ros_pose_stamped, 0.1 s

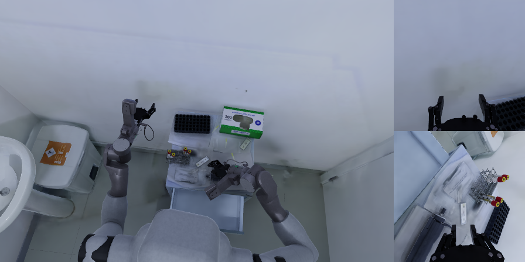R 356 -77 86, 29 54 -79, 62 52 58, 28. L 576 247 209, 95 -12 -28, -13 -99 -2, 70. Camera 55 -23 1147, 41 3 -91, 11 -99 2
right_pose: {position: {x: 0.3563, y: -0.0765, z: 0.0858}, orientation: {x: 0.369, y: 0.872, z: 0.321, w: 0.030}}
right_gripper: {position: 0.0280}
left_pose: {position: {x: 0.5761, y: 0.2471, z: 0.2091}, orientation: {x: 0.797, y: -0.060, z: 0.600, w: 0.032}}
left_gripper: {position: 0.0702}

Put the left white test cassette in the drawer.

right_pose: {position: {x: 0.3833, y: -0.0650, z: 0.0927}, orientation: {x: 0.377, y: 0.889, z: 0.258, w: 0.007}}
right_gripper: {position: 0.0276}
